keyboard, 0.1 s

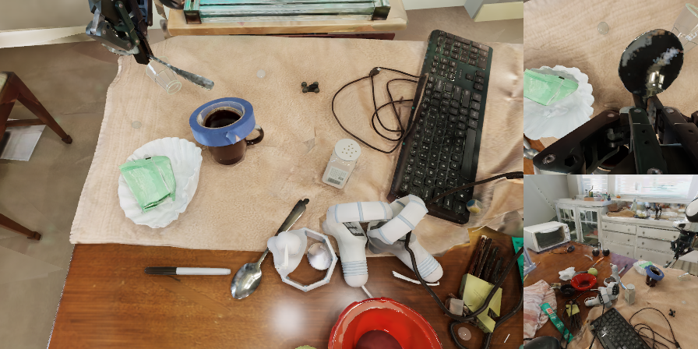R -191 394 420, 13 98 -13, 36 7 93, 10. Camera 556, 0 89 46, 100 0 0

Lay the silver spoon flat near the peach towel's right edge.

> a8 f11 w4 k1 q1 l4 x10
